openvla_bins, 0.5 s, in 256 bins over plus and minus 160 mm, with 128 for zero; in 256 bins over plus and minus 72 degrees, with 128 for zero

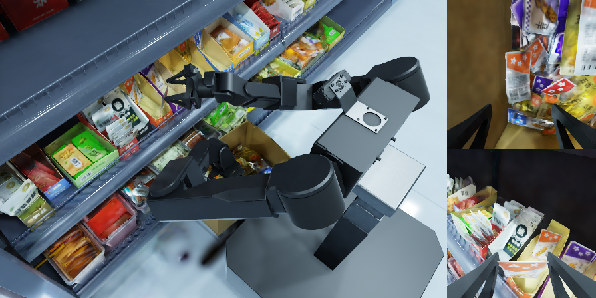R -157 -171 1001, -98 2 19, 5 -93 36, 56. L 32 111 1263, 31 66 68, -64 -39 67, 69. Camera 1455, 0 -56 -83

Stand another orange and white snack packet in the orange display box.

128 128 128 128 128 128 133 138 151 152 128 127 128 174
